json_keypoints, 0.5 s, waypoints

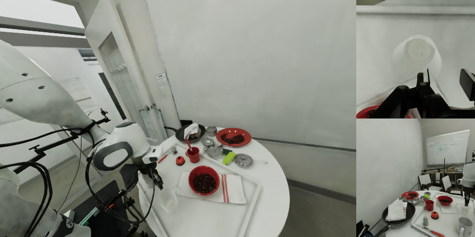R 365 -89 139, 1 -8 -100, 1 100 -8, 40. Camera 304 -470 592, 55 74 -38, 71 -66 -25
{"arm": {"points": [363.4, -79.9, 258.9, 364.3, -119.2, 141.7, 364.8, -59.8, 136.9]}}

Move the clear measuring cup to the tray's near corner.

{"arm": {"points": [363.6, -82.4, 196.6, 364.3, -121.6, 79.4, 364.8, -62.4, 74.7]}}
